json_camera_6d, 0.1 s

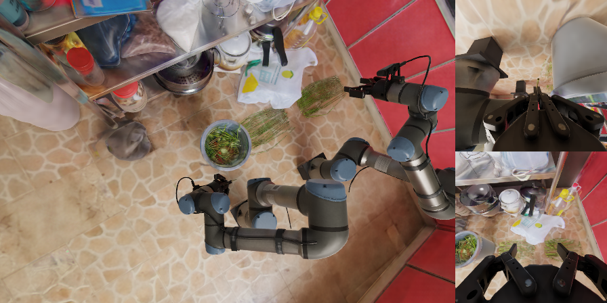R 523 -282 1002, -44 -38 81, 85 -45 26, 88. L 7 152 1170, 53 -18 83, -31 -95 0, 3. Camera 1404, 24 -8 -97
{"right": {"position": [0.523, -0.282, 1.002], "rotation": [-0.267, -0.808, -0.525, 0.855, -0.450, 0.258], "gripper": 0.088}, "left": {"position": [0.007, 0.152, 1.170], "rotation": [-0.786, 0.260, 0.561, -0.314, -0.950, 0.001], "gripper": 0.003}}

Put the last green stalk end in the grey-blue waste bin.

{"right": {"position": [0.523, -0.282, 1.002], "rotation": [-0.267, -0.808, -0.525, 0.855, -0.450, 0.258], "gripper": 0.088}, "left": {"position": [0.018, 0.129, 1.134], "rotation": [-0.787, 0.260, 0.559, -0.314, -0.950, 0.000], "gripper": 0.002}}
